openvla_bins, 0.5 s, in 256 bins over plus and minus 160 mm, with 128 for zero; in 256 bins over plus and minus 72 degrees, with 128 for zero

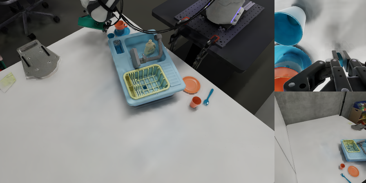R -199 -375 904, 10 23 97, -96 -24 15, 14. Camera 657, 1 -46 -89

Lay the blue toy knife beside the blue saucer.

128 129 130 128 128 128 0
